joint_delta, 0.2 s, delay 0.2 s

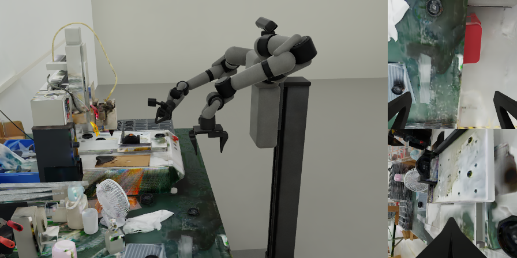R joints -6 73 -20 -112 113 30 -11, 464 -209 237, 57 69 -45, 3 -56 -83, 0. L joints -65 101 -75 -129 -1 19 -64, 280 357 313, -4 2 -100, -100 -4 4, 89. Camera 472 1804 931, -9 -94 -34, -100 9 0

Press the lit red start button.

R557705486397466370467500 L500500500500500500500499
